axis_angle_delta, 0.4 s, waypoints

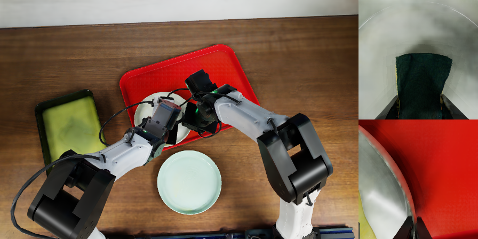R 344 -22 24, 8 28 -96, -30 -91 -29, 4. L 346 66 30, 53 -8 -85, -16 -99 -1, 35. Camera 26 25 889, 37 -1 -93, -4 -100 0

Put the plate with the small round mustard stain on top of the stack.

right position: 0.0 0.0 0.0; gripper: 0.0
left position: 0.3 4.4 7.5; rotation: -0.16 -0.15 0.98 7.7; gripper: 2.9
